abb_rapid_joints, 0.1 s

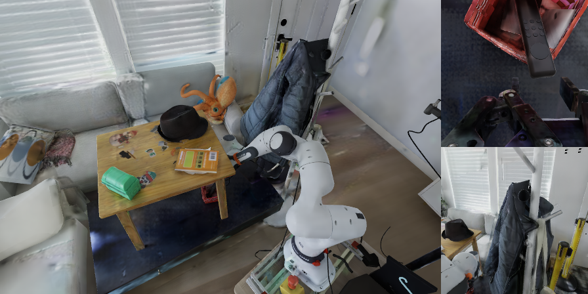R joints -39 76 34 -84 -47 144 98, 650 -67 144, 2 16 -99, 99 10 3, 50. Camera -38 477 1400, 53 -41 -74, -62 -79 0
MoveAbsJ [-39.2,76.0,34.3,-84.4,-46.6,144.3,97.9], vmax, fine, tool0;
g_MoveTo 49.8;

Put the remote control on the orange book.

MoveAbsJ [-39.2,76.2,34.5,-84.1,-46.5,144.0,97.4], vmax, fine, tool0;
g_MoveTo 49.9;
